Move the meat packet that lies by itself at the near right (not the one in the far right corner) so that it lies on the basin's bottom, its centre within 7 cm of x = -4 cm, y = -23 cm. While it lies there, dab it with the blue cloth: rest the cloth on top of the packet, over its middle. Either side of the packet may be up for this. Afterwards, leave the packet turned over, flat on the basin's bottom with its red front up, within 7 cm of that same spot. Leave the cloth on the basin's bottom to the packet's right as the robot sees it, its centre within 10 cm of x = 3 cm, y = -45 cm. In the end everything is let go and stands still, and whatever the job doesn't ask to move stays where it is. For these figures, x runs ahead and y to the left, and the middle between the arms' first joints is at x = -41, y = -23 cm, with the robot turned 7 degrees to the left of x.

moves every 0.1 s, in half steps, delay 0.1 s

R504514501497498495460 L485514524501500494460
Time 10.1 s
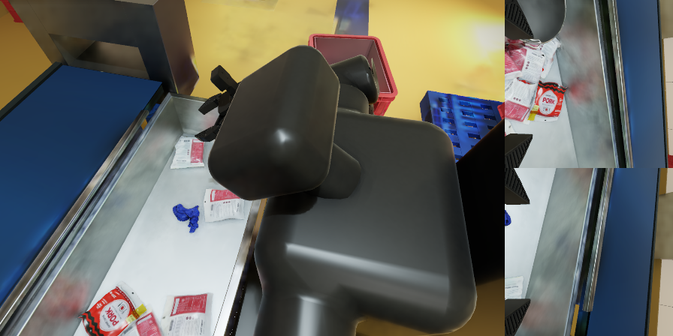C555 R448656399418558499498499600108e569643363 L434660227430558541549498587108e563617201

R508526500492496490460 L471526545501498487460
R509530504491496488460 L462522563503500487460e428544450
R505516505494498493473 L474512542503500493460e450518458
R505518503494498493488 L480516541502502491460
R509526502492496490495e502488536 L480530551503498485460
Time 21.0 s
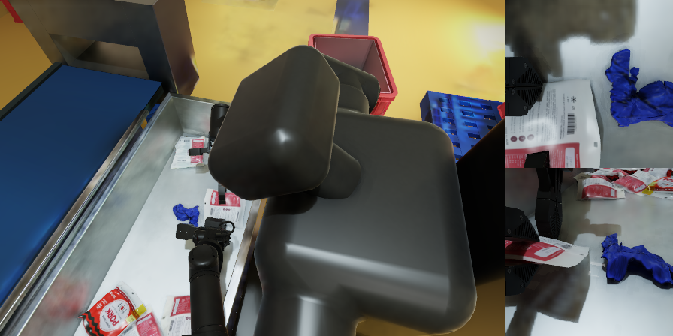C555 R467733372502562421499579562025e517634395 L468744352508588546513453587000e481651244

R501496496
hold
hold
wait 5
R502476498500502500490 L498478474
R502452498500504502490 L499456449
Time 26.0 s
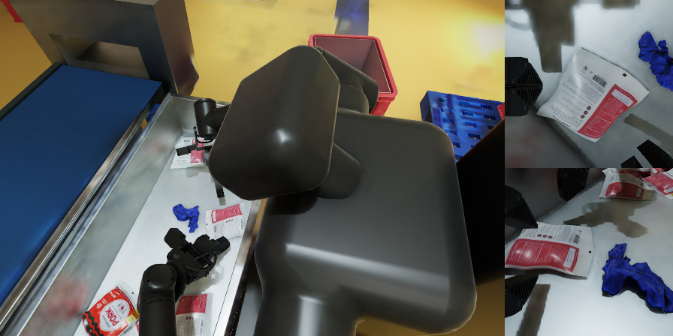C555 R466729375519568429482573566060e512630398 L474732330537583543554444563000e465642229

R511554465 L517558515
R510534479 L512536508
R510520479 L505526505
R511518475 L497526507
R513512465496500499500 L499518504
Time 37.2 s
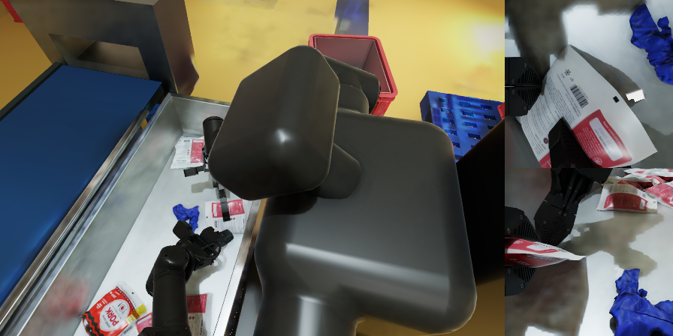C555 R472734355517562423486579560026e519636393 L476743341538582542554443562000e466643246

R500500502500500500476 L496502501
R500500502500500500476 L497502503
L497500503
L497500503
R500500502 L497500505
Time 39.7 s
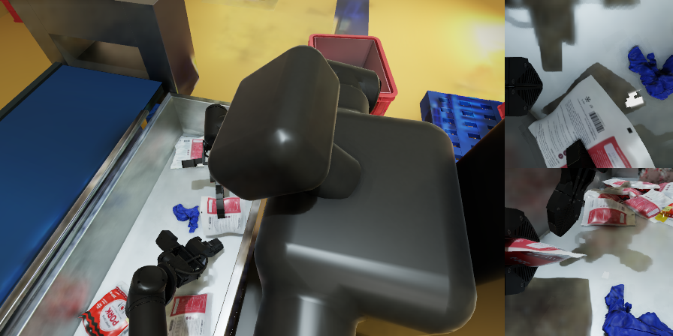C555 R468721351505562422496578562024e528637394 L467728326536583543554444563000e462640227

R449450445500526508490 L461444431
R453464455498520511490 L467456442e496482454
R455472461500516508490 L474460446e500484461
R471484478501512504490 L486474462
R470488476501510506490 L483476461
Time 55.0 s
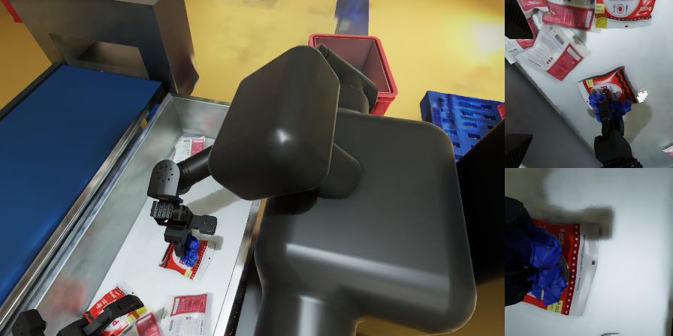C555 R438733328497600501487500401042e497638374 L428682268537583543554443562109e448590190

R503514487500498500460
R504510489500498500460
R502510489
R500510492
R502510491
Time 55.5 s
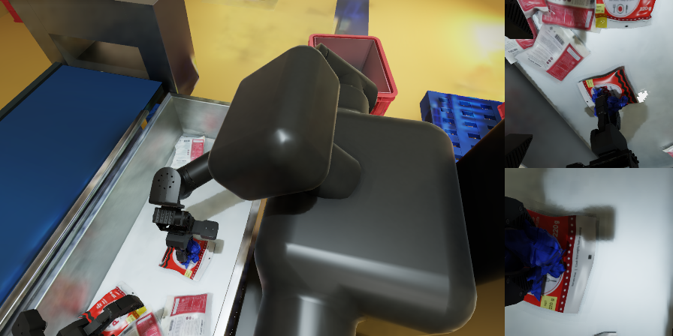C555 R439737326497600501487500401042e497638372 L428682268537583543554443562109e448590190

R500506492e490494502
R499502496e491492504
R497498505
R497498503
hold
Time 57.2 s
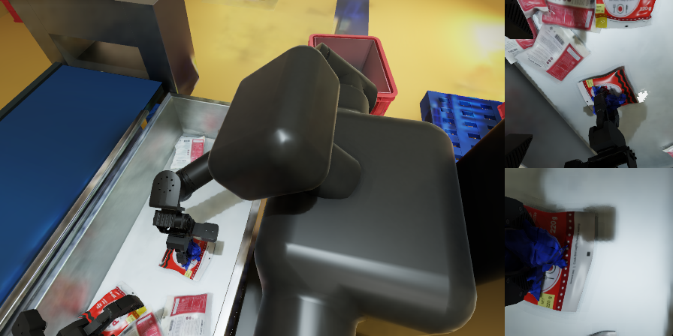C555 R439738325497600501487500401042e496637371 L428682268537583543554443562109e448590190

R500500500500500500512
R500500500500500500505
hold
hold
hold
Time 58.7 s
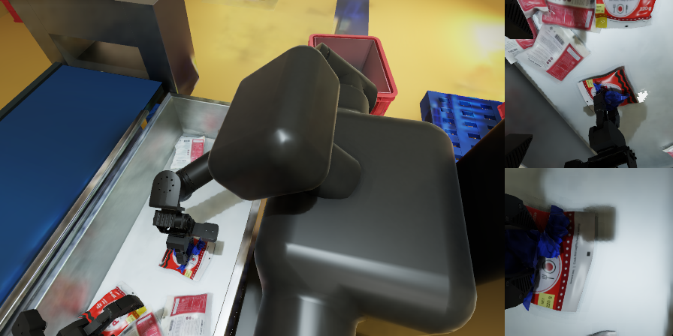C555 R439738325497600501487500401044e496637371 L428682268537582543554443562109e448590190

R500500500500500500460
R500500500500500500460
R500500500500500500460
hold
hold
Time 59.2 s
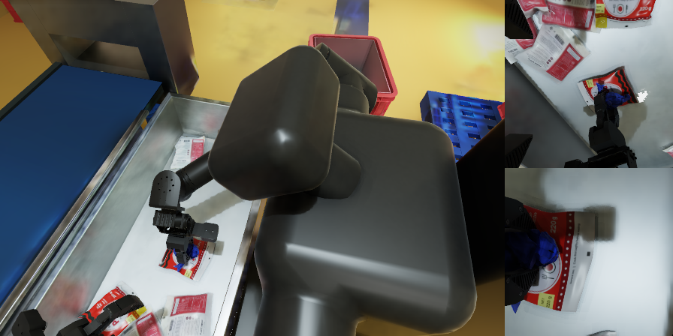C555 R439738325497600501487500401041e496637371 L428682268537582543554443562109e448590190

hold
hold
hold
hold
hold
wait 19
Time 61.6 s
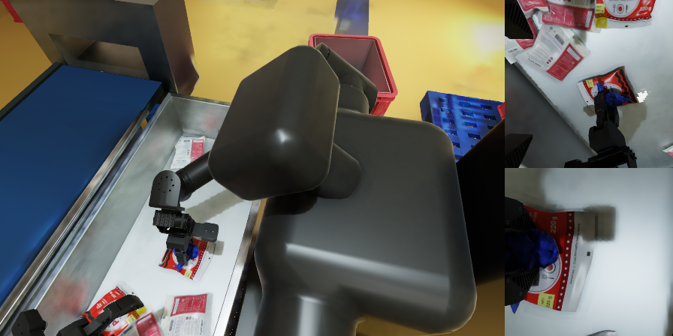C555 R439738325497600501487500401041e496637372 L428682268537582543554443562109e448590190

hold
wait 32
R501468524
R502436549
R499446570
R501470571
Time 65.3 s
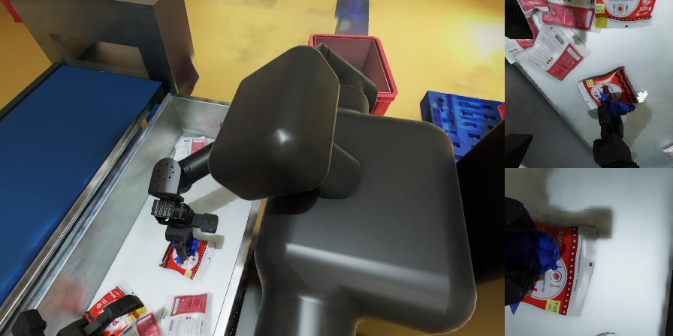C555 R439730331497600500488500401041e498636377 L428682268537582543554443562109e448590190

R502480569
R501484569
R499488574
R499490574
R499492574
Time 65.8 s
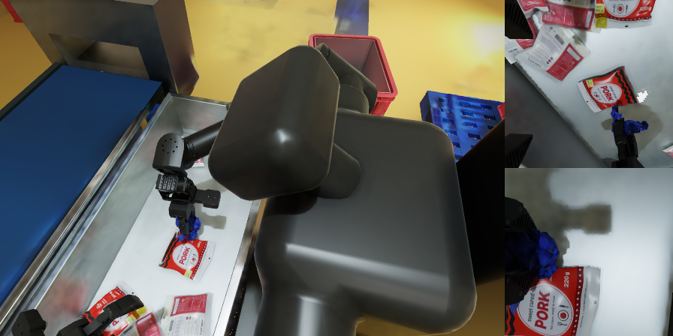C555 R440726348497600500488500401041e501632388 L428682268537582543554443562109e448590190

R498496576
R498498578
R500502576
R500508576
R500510576
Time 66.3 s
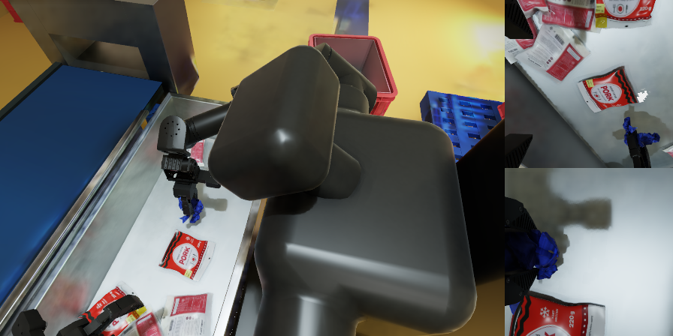C555 R440726365497600500488499401041e502627395 L428682268537582543554443562109e448590190

R501520571
R502530567
R504532558
R502518538
R501522522
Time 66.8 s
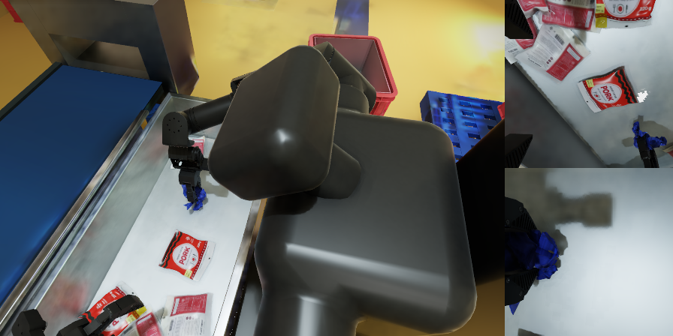C555 R440732380497600500487500401041e501624398 L428682268537582543554443562109e448590190

R499530515
R500530510
R500522508
R500518508
R499516506
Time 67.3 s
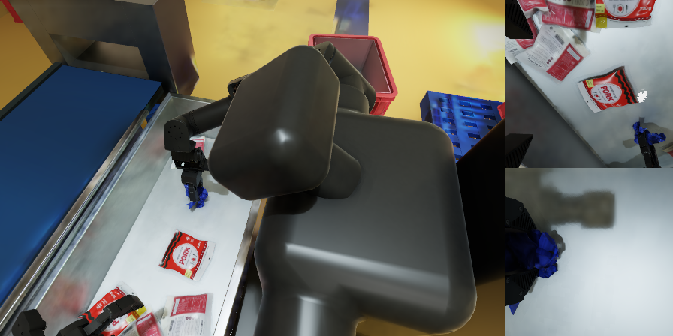C555 R441738383497600500487500401041e499624396 L428682268537582543554443562109e448590190

R497514505
R497512505
R497512505
R499512506
R499508504
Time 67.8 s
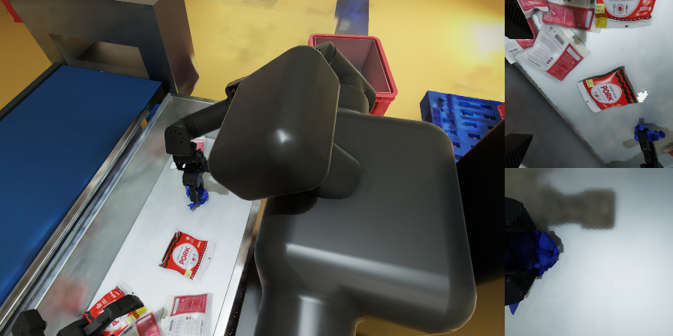C555 R441742384497600500487500401041e498625395 L428682268537582543554443562109e448590190

R498502502
hold
hold
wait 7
R500500500500500500540
R500500500500500500540
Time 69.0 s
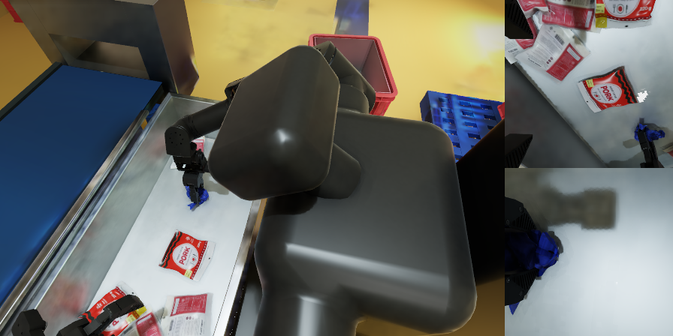C555 R441742385497600501487500401042e498625394 L428682268537582543554443562109e448590190

R500500500500500500540
R500500500500500500533
R500500500500500500519
R500500500500500500511
hold
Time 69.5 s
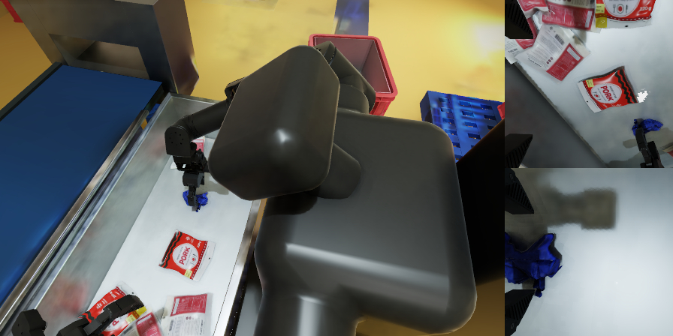C555 R441742385497600501487500401093e498625394 L428682268537582543554443562109e448590190

hold
hold
hold
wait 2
R500492500
R500484500
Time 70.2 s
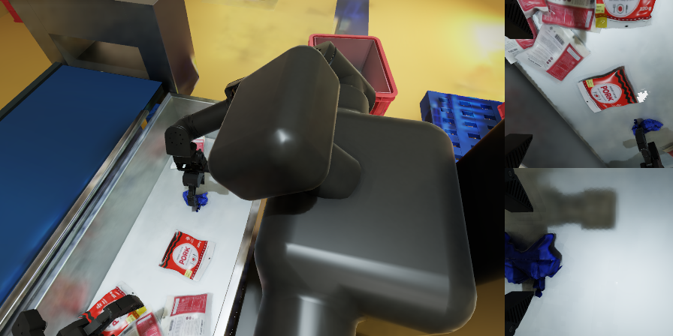C555 R440742385497600501487500401095e498625395 L428682268537582543554443562109e448590190

R505444505
R512408508
R514392516
R520394518
R526398527
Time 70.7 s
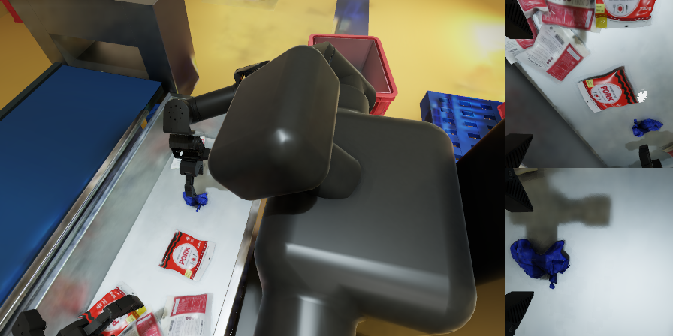C555 R442722386497600501487500401095e505620403 L428682268537582543554443562109e448590190

R532400534
R522444524
R508486510
R506502499
R506502499
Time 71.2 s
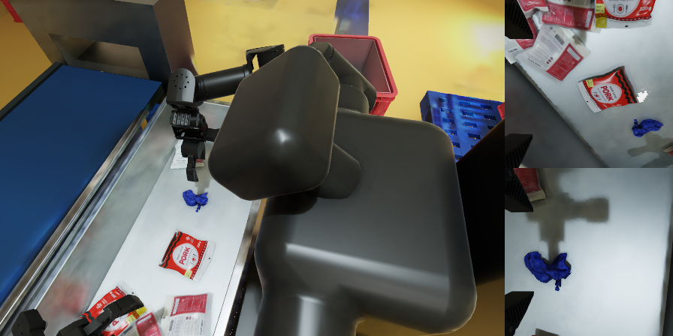C555 R446707391496600501487500401095e511614411 L428682268537582543554443562109e448590190

R506504499
R504502501
hold
hold
hold
hold
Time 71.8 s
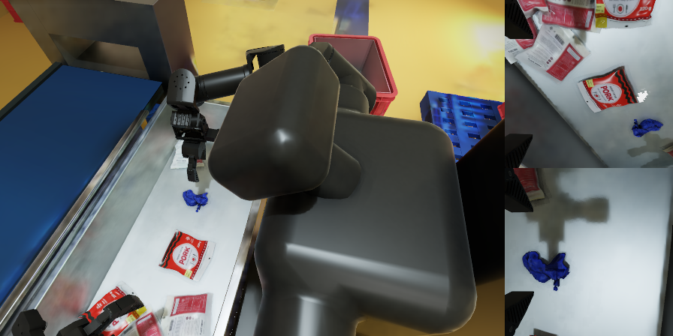C555 R446707391497600500487500401095e511614411 L428682268537582543554443562109e448590190

hold
hold
hold
hold
hold
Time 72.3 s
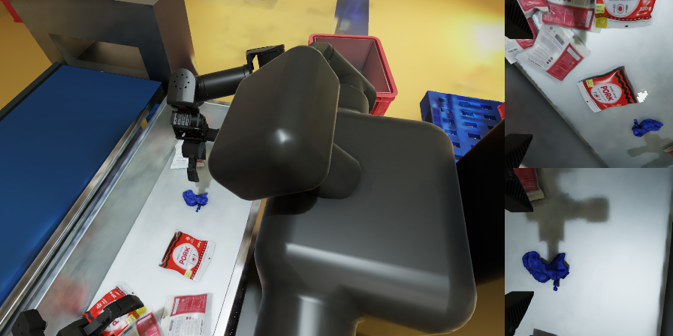C555 R446707391497600500487500401095e512614411 L428682268537582543554443562109e448590190

hold
hold
hold
hold
hold
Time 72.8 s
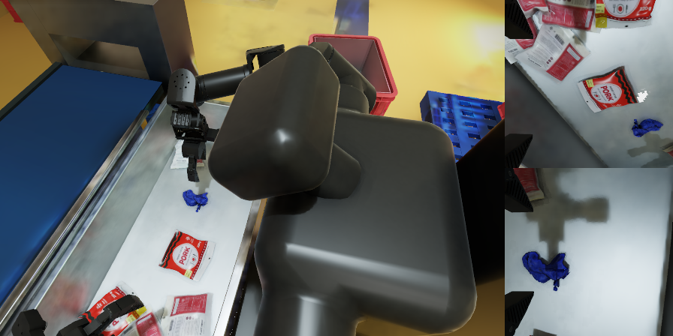C555 R446707391497600500487500401095e512614411 L428682268537582543554443562109e448590190

done
